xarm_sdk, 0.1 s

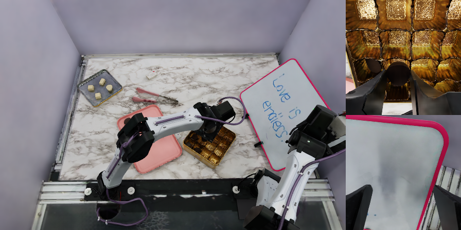R 138 -490 219, 28 -82 -50, -95 -32 0, 88. L 215 -102 81, 29 -22 -93, -60 -80 0, 32. Camera -176 45 953, 50 0 -87, -1 -100 0
right.set_servo_cartesian([137.9, -490.4, 218.8, -179.9, -60.2, -71.5])
right.set_gripper_position(850)
left.set_servo_cartesian([214.5, -102.0, 80.6, 179.7, -21.2, -36.8])
left.set_gripper_position(307)

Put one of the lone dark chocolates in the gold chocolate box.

right.set_servo_cartesian([138.0, -490.3, 218.7, -179.8, -60.2, -71.6])
left.set_servo_cartesian([210.9, -95.6, 68.4, 180.4, -19.4, -37.4])
left.set_gripper_position(204)
